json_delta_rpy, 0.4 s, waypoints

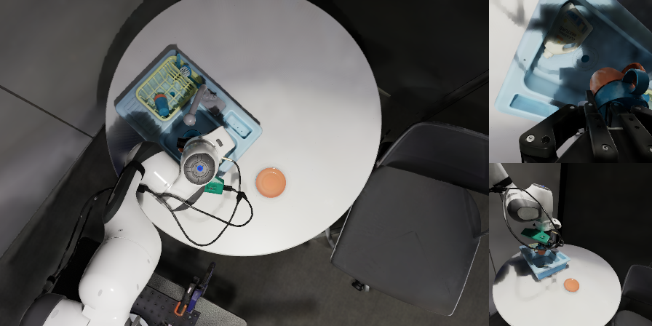R 614 59 175, 25 23 -94, -30 94 15, 9. Camera 476 -154 1480, 11 6 -99, 46 -89 0

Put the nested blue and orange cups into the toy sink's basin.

{"arm": {"position": {"x": 8.5, "y": 6.3, "z": -48.9}, "rotation": {"roll": 0.2, "pitch": 0.7, "yaw": 0.0}, "grip": 0.00}}
